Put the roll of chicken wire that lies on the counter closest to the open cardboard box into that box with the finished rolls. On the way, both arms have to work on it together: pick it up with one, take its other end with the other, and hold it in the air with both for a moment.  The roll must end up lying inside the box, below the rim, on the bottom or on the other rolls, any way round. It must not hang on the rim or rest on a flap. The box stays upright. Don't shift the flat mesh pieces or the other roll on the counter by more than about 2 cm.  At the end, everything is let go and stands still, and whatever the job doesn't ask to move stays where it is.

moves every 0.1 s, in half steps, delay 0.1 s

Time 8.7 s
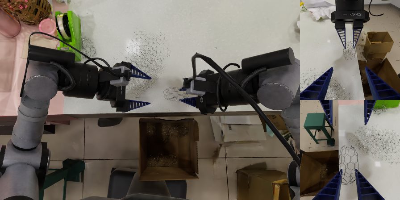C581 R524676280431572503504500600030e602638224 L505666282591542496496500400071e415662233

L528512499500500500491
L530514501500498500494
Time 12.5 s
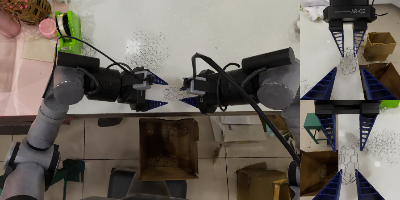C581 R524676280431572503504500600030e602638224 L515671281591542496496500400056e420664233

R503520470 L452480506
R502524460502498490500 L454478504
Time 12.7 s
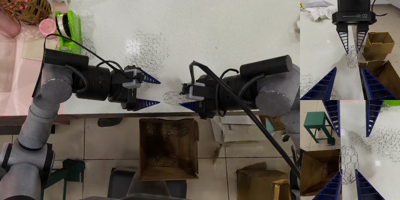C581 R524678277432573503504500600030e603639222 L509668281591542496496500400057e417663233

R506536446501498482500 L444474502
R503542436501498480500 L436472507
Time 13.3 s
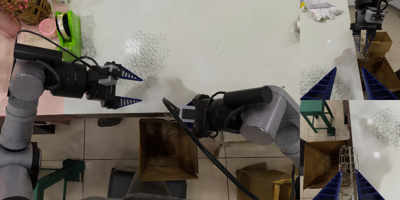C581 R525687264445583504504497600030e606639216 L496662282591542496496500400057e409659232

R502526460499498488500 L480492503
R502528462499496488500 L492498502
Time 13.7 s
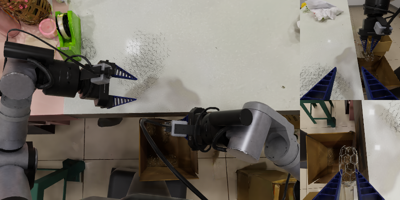C581 R526694255456589505503496600030e606641215 L493661282591542496496500400057e408658232

R498530460499498488500
R496532464499498488500
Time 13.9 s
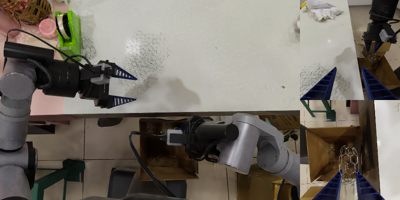C581 R527699250461592505502496600030e605643214 L493661282591542496496500400057e408658232

R502550464501498482500
R500558448499496480500
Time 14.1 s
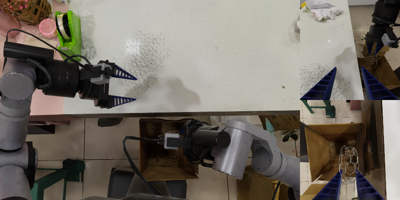C581 R527703247467594506502494600030e604645214 L493661282591542496496500400057e408658232

R500534466497498488500
R499538472497496488500
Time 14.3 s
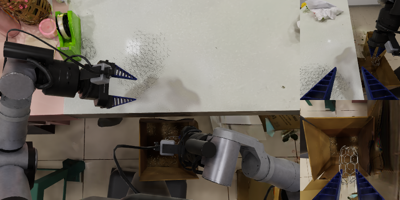C581 R527708243473596506501494600030e601648214 L493661282591542496496500400057e408658232

R503558476501498482500e475518517
R501568468501498478500e469520519
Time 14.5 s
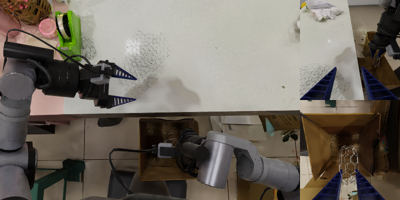C581 R527712241478597506501494600030e599650215 L493661282591542496496500400057e408658232

R501568478501496478500
R501572484499496480500
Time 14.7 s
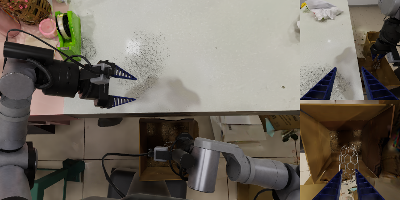C581 R527719239485599507500493600030e596652217 L493661282591542496496500400057e408658232

R504574490499500480500
R504544492499500488500e477508519
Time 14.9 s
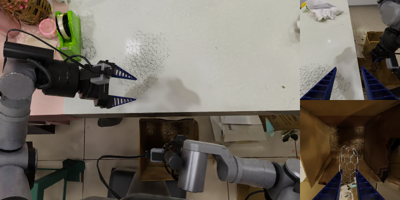C581 R527727238492599507498493600030e591655218 L493661282591542496496500400057e408658232

R504542494e495498512
R504560502
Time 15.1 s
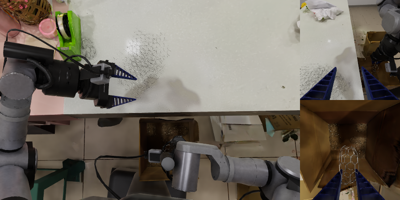C581 R527731237495600507498493600030e589656219 L493661282591542496496500400057e408658232

R506574496
R504544492
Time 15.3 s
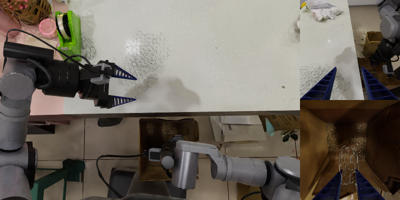C581 R528738238495600508498492600030e589657218 L493661282591542496496500400057e408658232

R504544492
R502562496
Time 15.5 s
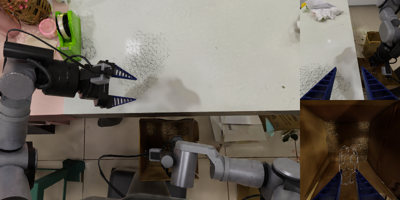C581 R528742237496600507498492600030e588658217 L493661282591542496496500400057e408658232

R506574492
R506544494
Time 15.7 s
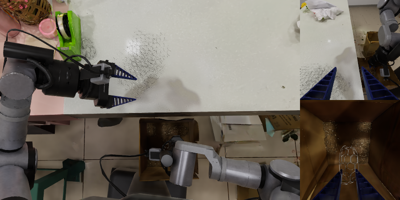C581 R528749237495600508498492600030e587659216 L493661282591542496496500400057e408658232

R506544494
R502560496
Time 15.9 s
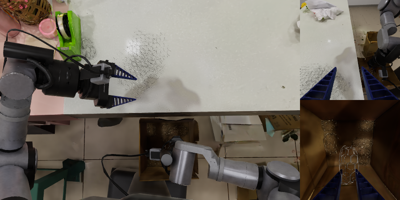C581 R529754237496600507498493600030e586661215 L493661282591542496496500400057e408658232

R508572492
R506544494
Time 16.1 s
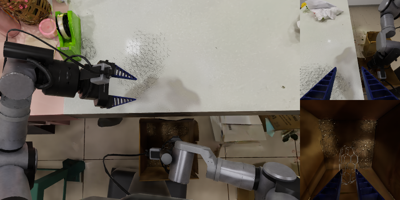C581 R529760237495600507498492600030e585662214 L493661282591542496496500400057e408658232

R506544494
R502562496
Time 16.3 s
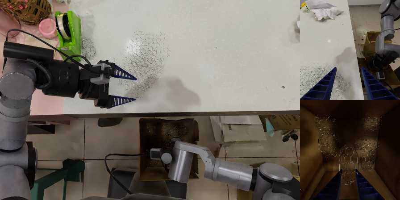C581 R529765237496600507498493600030e583663213 L493661282591542496496500400057e408658232

R510568494
R510544496
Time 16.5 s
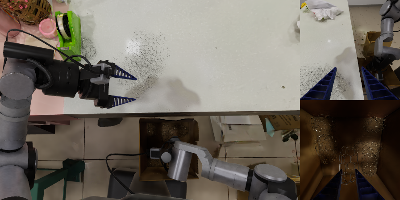C581 R529772237495600507498493600030e580665212 L493661282591542496496500400057e408658232

R506534496
R502536496
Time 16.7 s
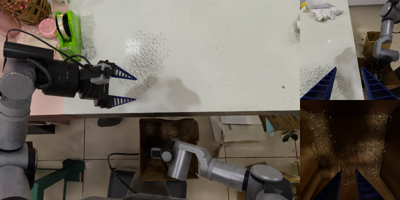C581 R530776237496600507498493600030e578666212 L493661282591542496496500400057e408658232

R504534494
R506528494e481512487
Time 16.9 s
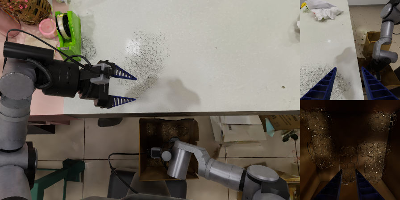C581 R530779236495600507498493600030e577667211 L493661282591542496496500400057e408658232

R504524494e483510487
R502518496
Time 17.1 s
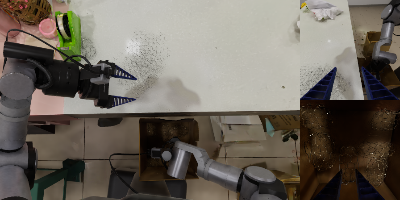C581 R531782236496600507498493600030e575668210 L493661282591542496496500400057e408658232

R500514498
R500512498
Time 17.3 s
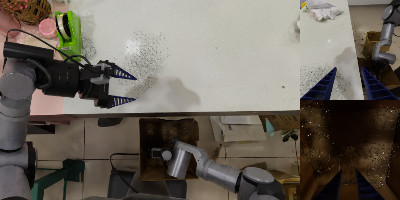C581 R531784236496600507498493600030e574668210 L493661282591542496496500400057e408658232

R500512496
R500512496
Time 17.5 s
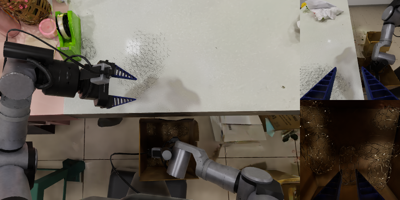C581 R531785236496600507498493600030e573669210 L493661282591542496496500400057e408658232

R500512496
R500510496
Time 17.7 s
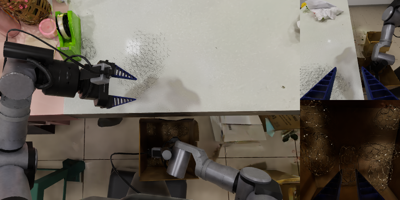C581 R531786236496600507498493600030e573669210 L493661282591542496496500400057e408658232

R500504494
R500502494
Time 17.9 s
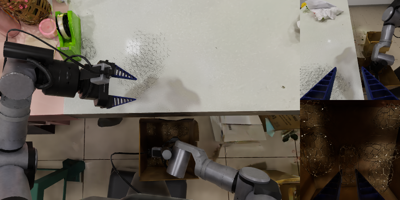C581 R531786236496600507498493600030e572669210 L493661282591542496496500400057e408658232

R500502494
R500502496
R500502496
R500502496
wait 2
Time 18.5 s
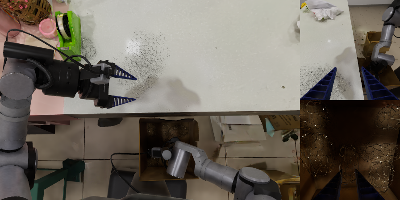C581 R531787236496600507498493600030e572669210 L493661282591542496496500400057e408658232

hold
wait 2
R500498500500500498515
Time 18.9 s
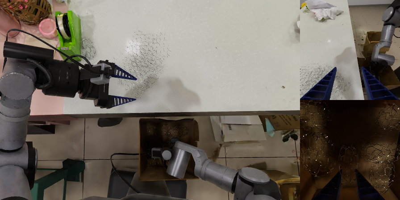C581 R531787236496600507498493600030e572669209 L493661282591542496496500400057e408658232

R500496500500500498515
R500488502500500500511
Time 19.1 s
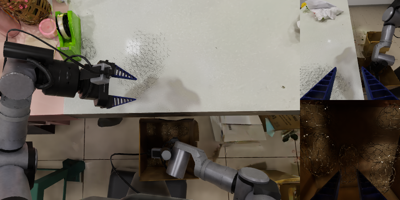C581 R531787235496600507498493600039e572669209 L493661282591542496496500400057e408658232

R500480502
R500456504
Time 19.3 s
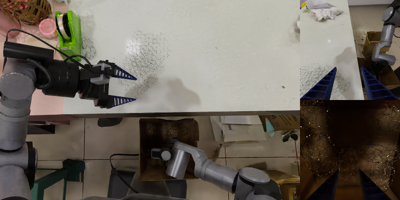C581 R531785235496600507497493600045e573669209 L493661282591542496496500400057e408658232

R494436506
R488414511
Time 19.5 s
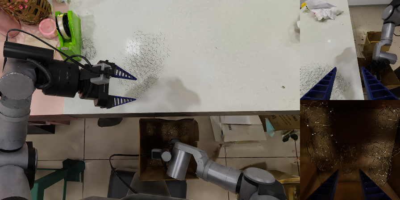C581 R531780235497600506498494600046e576668210 L493661282591542496496500400057e408658232

R486400509
R486394511
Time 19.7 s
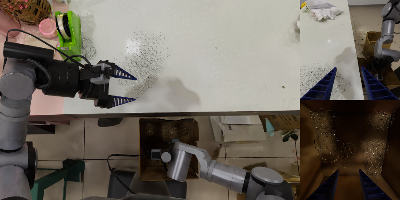C581 R531771235497600506498494600046e580665210 L493661282591542496496500400057e408658232

R486394509
R490396510
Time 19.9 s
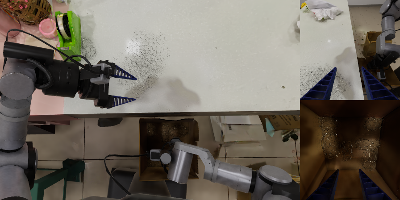C581 R529761235497600506498494600046e584663212 L493661282591542496496500400057e408658232

R490396508e520486507
R492394508e514486509
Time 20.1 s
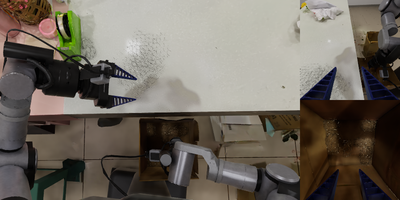C581 R529750236497600506498494600046e586661213 L493661282591542496496500400057e408658232

R492396504
R494396510
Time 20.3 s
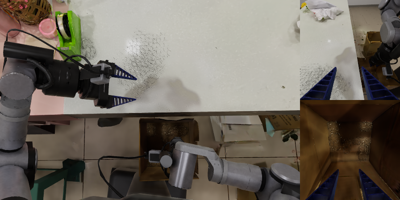C581 R528739235497600506498494600046e588660214 L493661282591542496496500400057e408658232

R496394510
R498412510
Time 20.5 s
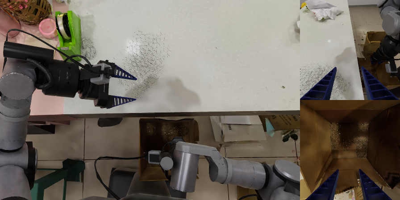C581 R528729235497600505498495600046e588658217 L493661282591542496496500400057e408658232

R498428510e504462552
R500460506e506468542
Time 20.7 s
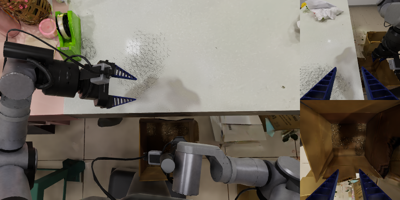C581 R527721236496600505498494600046e588656220 L493661282591542496496500400057e408658232

R502486510
hold
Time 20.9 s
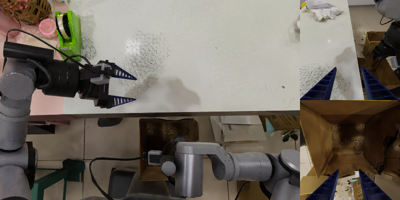C581 R527717236496600506498494600046e589653224 L493661282591542496496500400057e408658232

hold
hold
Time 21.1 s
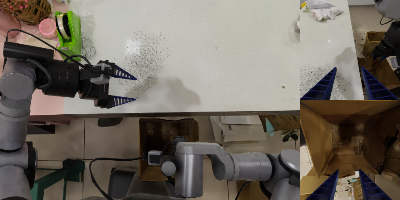C581 R527717236496600506498494600046e589653224 L493661282591542496496500400057e408658232

hold
hold
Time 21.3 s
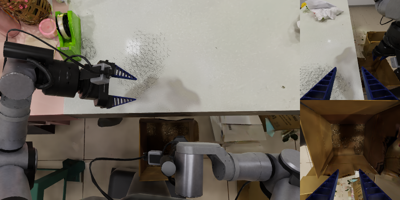C581 R527717236496600506498493600046e589653224 L493661282591542496496500400057e408658232

hold
hold
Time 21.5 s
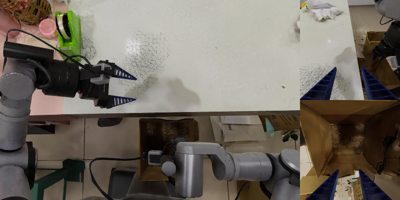C581 R527717236496600507498493600046e589653224 L493661282591542496496500400057e408658232

hold
hold
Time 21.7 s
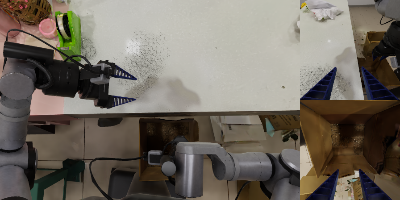C581 R527717237496600507498493600046e589653224 L493661282591542496496500400057e408658232

hold
hold
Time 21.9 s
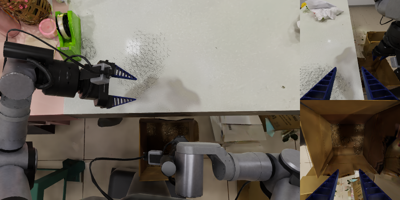C581 R527717237496600507498493600046e589653224 L493661282591542496496500400057e408658232

hold
hold
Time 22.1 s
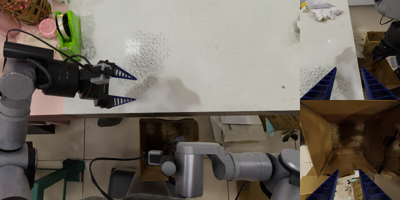C581 R527717237496600507498493600046e589653224 L493661282591542496496500400057e408658232

done
